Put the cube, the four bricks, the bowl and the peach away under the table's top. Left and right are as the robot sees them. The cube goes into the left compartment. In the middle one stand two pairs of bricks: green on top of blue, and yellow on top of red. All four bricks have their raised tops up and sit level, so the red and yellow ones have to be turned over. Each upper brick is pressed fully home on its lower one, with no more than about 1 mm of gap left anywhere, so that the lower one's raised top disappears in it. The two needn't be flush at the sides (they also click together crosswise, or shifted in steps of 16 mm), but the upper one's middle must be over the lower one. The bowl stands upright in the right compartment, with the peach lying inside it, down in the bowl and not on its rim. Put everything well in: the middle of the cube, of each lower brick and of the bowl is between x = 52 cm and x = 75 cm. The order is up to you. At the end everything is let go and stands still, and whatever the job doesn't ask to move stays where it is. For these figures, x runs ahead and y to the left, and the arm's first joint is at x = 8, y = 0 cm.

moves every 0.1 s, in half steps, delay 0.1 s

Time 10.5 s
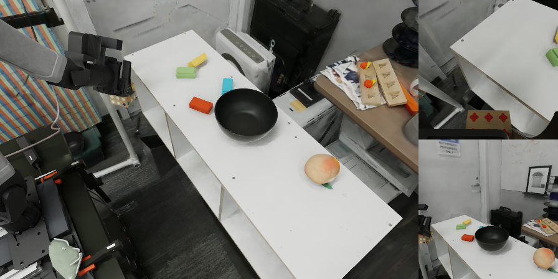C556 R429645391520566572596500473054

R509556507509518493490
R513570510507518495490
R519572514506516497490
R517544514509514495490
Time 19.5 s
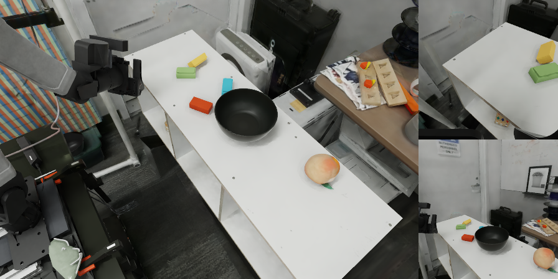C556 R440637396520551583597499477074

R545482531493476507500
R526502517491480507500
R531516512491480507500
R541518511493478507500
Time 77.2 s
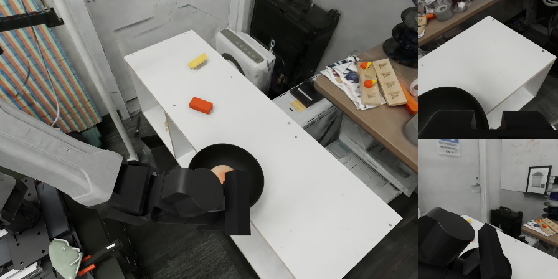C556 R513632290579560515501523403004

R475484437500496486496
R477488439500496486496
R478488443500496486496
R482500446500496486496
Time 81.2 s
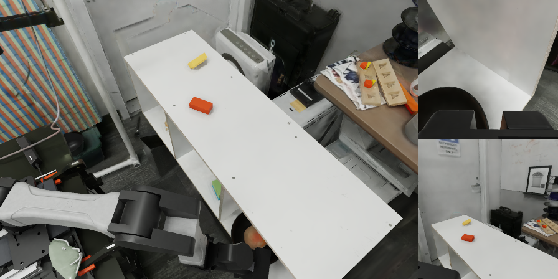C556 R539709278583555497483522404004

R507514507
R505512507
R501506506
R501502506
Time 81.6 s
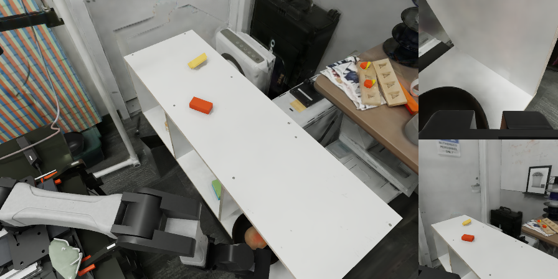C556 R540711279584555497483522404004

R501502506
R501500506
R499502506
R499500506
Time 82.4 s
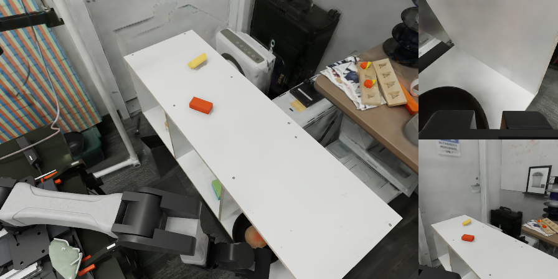C556 R540712279583555498482523405004

hold
R500498498500500498530
R500500498500500500530
R500500498498500500526
hold
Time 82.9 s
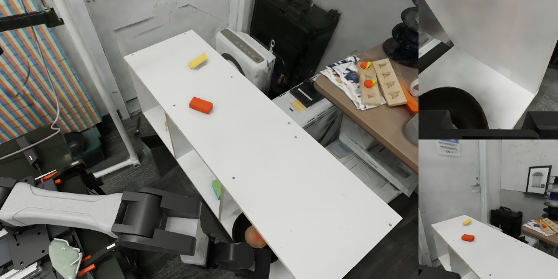C556 R540712280583555497481524405033

hold
hold
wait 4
R499486494
R499474490
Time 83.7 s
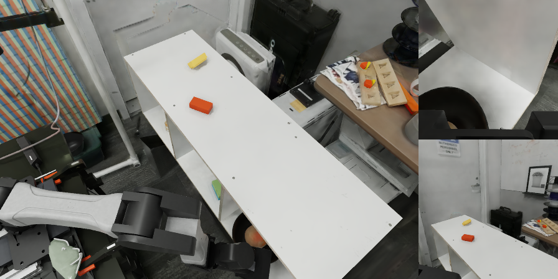C556 R540712279583555497481524405035

R494454485499502492500
R496434483498504486500
R506416483497506475500
R518406480496506467500
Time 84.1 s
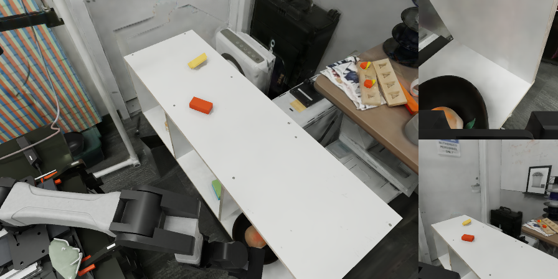C556 R534711280582557498481523405035

R526418481495506469500
R528436483496506477500
R526450483498504484500
R522458484499504490500
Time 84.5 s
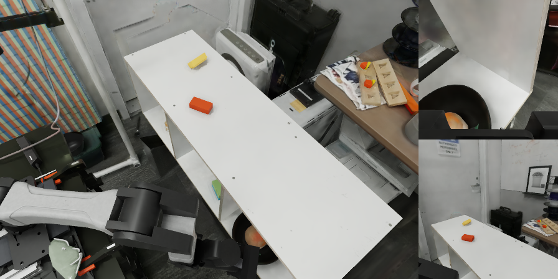C556 R535705279587549496483523404035

R518464486499504492500
R515466488499504492500
R515468488499504494500
R511478491
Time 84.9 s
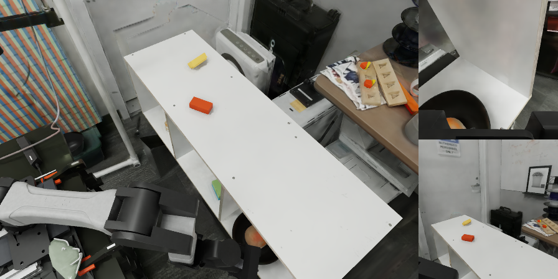C556 R536703278588546495483523404035

R505490494
R496502500
R492510501
R492510503
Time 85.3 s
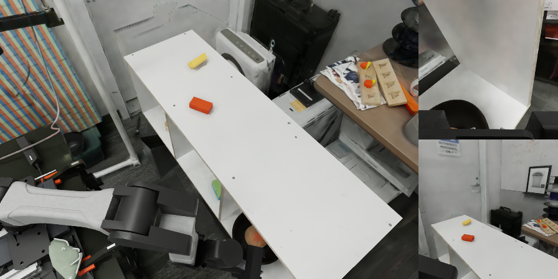C556 R538699277590544494482523404035

R496508502
R496508502
R496508502
R496508502
R496508502
R496506502
R496506502
R478496502502498502530
R458484499502498502530
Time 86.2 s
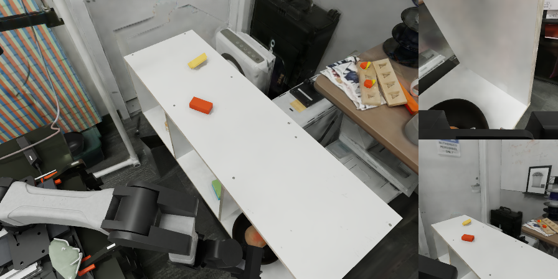C556 R537700277589545494482523404041

R448448482500496504518
R462402464498494500500
R484356448494486495500
R492336443494480497500
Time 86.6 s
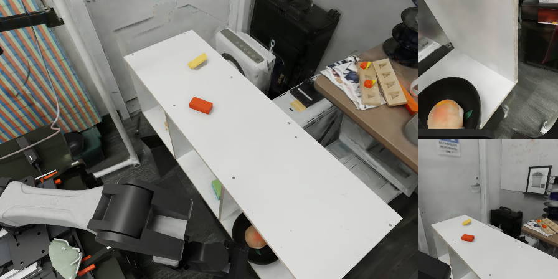C556 R524697274584553494479522405064

R481340468493474507500
R462360494494468517500
R447382538497466528500
R440400572498464532500
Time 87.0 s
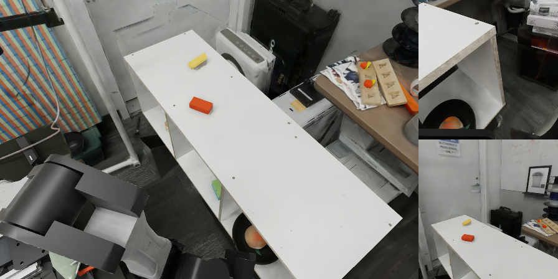C556 R524667265586551497486518403064

R437414596498464536500
R437424612498464538500
R438432622496466536500
R440436622494470536500
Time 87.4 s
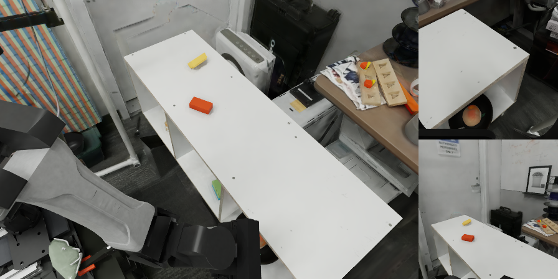C556 R519647277580560509500514401064

R448434619490474531500
R459426614487476527500
R463424613485478523500
R463426613484478518500
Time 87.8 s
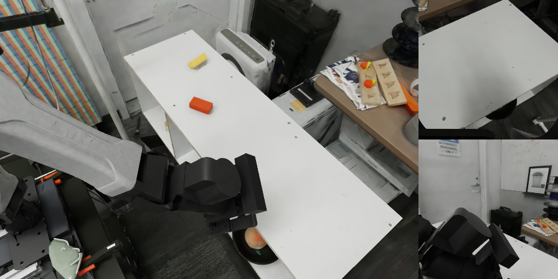C556 R514633301569570520518511402064

R463444598484482516500
R464462585486486515500
R468472571487490513500
R475480547489494509500
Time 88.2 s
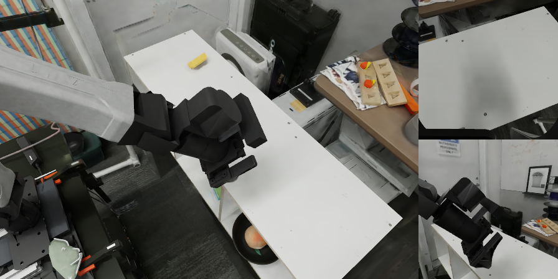C556 R509625318562575523530505405064

R480478552491496505500
R483478562492494501500
R483476579494492499500
R488478569496492500500
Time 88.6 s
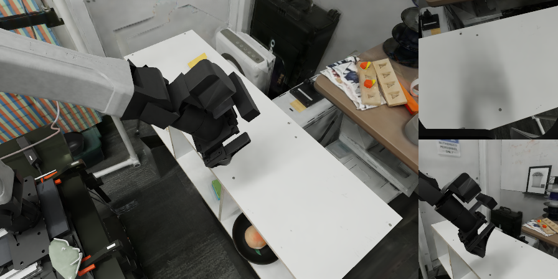C556 R506622328560577523536500407064

R488486567496494500500
R488496569494494499500
R485504577494492501500
R486510567494494501500
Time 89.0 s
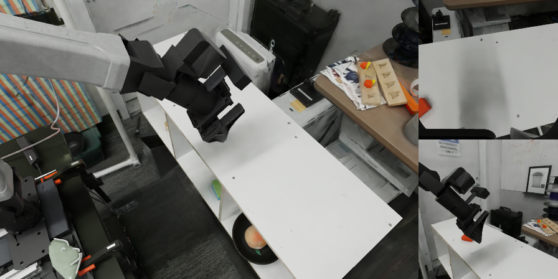C556 R504619338560576525541497409064

R484516569496494502500
R484518569494494501500
R485518579494492499500
R488516567496494500500
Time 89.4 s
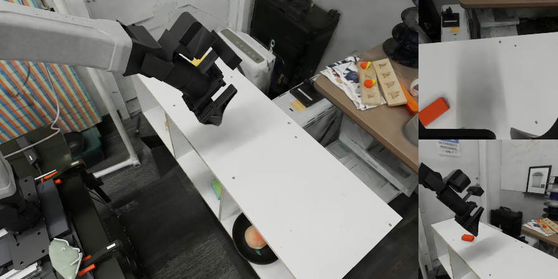C556 R501620350559576527547494412064

R486518569498494498500
R488520571498494498500
R489522583498492496500
R494518572500494496500
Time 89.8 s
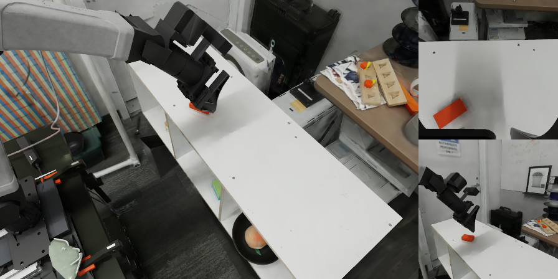C556 R497622362558576528553491416064

R491516578503492494500
R493514582503494492500
R496512594505492491500
R497510580505494492500
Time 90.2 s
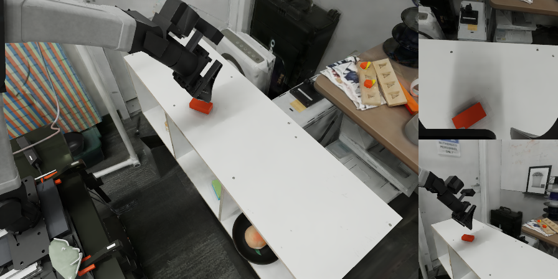C556 R493625373557576531558489419064

R493512584507492493500
R495514584507492493500
R493516596507492491500
R495516580507494493500
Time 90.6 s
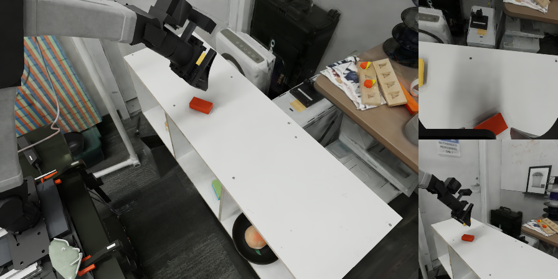C556 R491626383557574535562488423064

R489516583507492493500
R490514585509492493500
R491514598509492491500
R493514582509494493500
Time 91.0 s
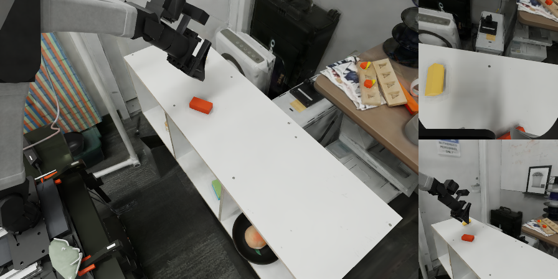C556 R488628395557572539566488426064

R487518583509492493500
R487520583509492493500
R490520589509492493500
R492518574509494495500
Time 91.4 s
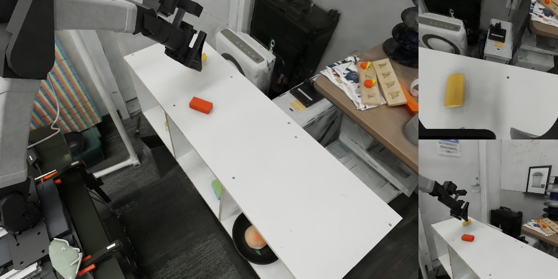C556 R485630406557569544570487430064

R491516565506494497500
R492514553506496497500
R496514552504496496500
R493520542
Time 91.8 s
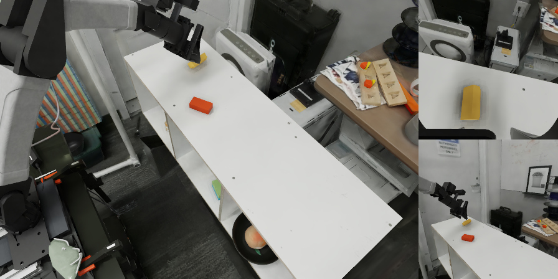C556 R484630416557567549572488432064

R492522537
R491524527
R489526523
R490526521498500502500
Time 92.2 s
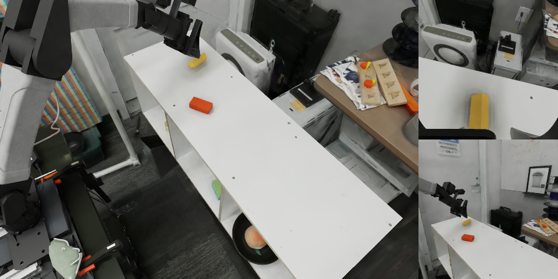C556 R483630421557565551573488433064

R490528521
R488530521
R490528515
R491528509
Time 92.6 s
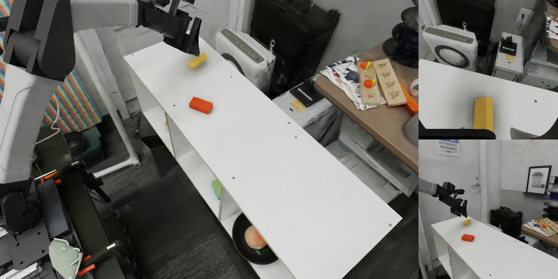C556 R482630424557564551574488433064

R493526505
R495526506
R495524506
R495526506
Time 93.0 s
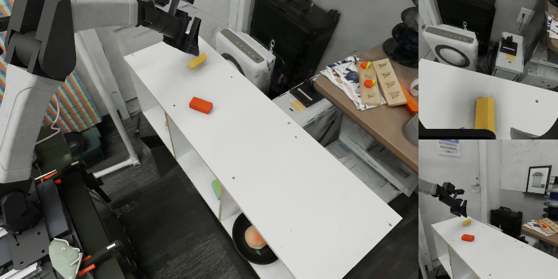C556 R482631424557564551573488433064

R494524503
R494516501
R496506502
R500496502
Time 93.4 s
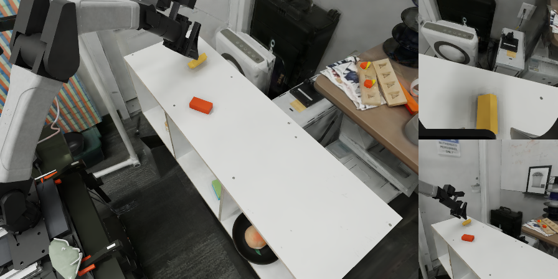C556 R481634424556566549573488433064

R504492502
R504492502
R504492502
R504494502
R502496500
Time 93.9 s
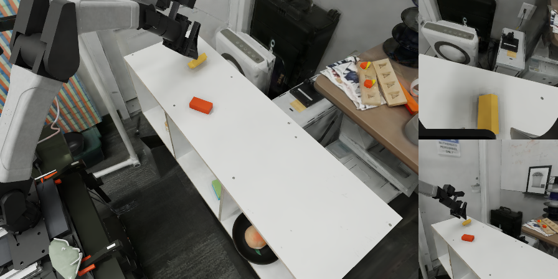C556 R481634424556566550573488433064

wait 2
R513510506
R523522509
R525528513
R521538510
R518536504
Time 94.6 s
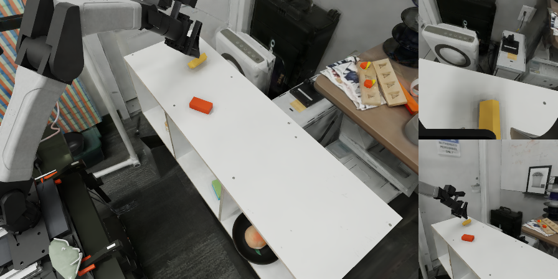C556 R483635427557565550573488433064

R514528504
R510520503
R509516507500498502500
R509516507
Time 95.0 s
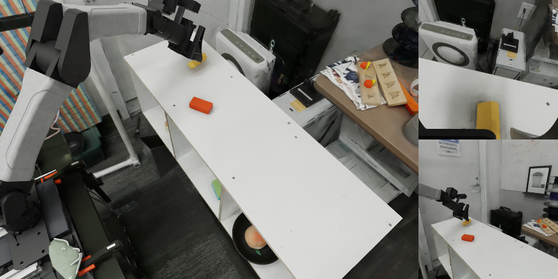C556 R485639427557565550573488432064

R509522505
R506528499
R506532497494498503500
R504534496494498503500
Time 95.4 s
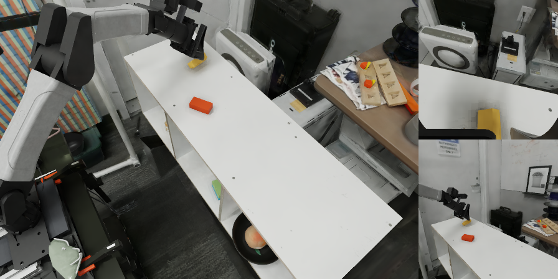C556 R486639429558564551572489432064

R504532496494498503500
R505530494494498503500
R506530497494498503500
R505526494494498503500
